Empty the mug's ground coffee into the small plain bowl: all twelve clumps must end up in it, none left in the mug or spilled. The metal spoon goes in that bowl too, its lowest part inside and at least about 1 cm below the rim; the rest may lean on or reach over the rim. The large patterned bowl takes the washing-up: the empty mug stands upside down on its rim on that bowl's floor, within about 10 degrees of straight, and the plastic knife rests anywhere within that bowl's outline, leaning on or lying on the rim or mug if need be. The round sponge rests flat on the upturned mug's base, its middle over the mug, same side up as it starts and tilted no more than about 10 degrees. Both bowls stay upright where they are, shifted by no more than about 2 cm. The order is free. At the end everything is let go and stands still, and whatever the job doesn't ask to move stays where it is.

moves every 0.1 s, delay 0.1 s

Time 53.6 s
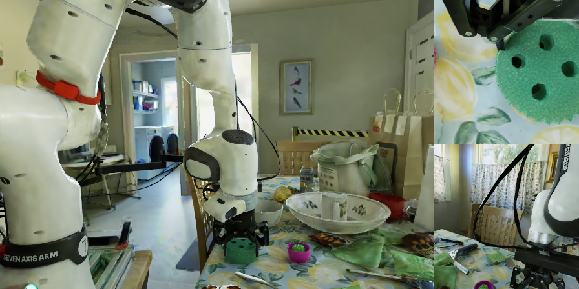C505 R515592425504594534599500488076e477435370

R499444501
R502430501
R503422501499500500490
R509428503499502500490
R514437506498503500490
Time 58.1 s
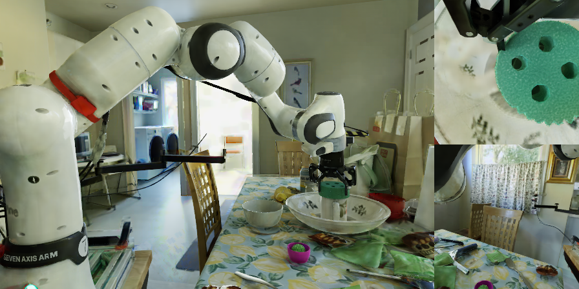C505 R598567475518594529585500447076e493465397

R499499499500500501508
R499499499500500500508
hold
hold
hold
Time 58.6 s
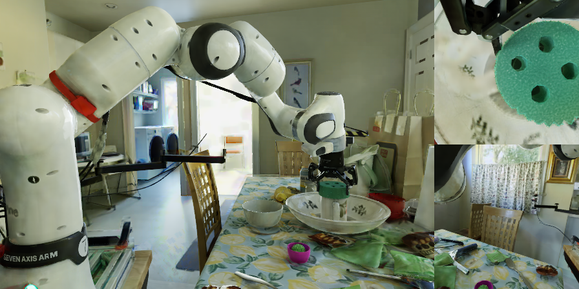C505 R598567475518594529585500448084e493465397

hold
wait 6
R495500492
R490499486
R485495476
R480490469
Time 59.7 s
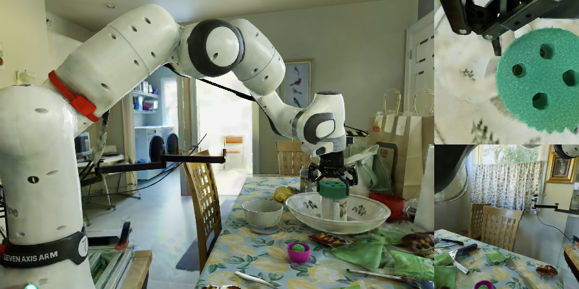C505 R597567473517594528585500448084e492462396

R475480465
R471472465
R467470466502496501500
R463471467501493501500
R457479464499486502500
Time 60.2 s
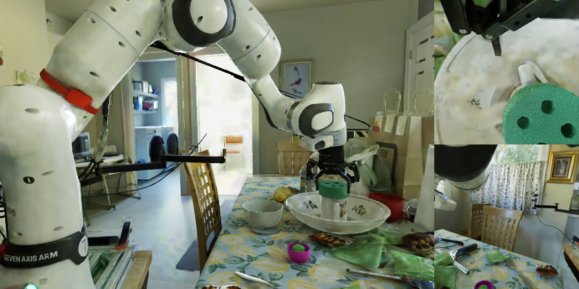C505 R590560459517595527586499449084e487450388

R451487461497480502500
R443493454495473503500
R436494449493468503500
R433496445493466503500e460463479
R431496443492464502500
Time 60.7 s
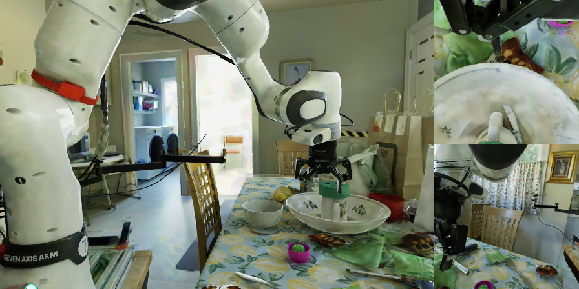C505 R574557441507597524598498478084e478437379

R431500444492464501500
R432503444492464501500
R433508445492465499500
R436512445492464498500
R439516445492464496500
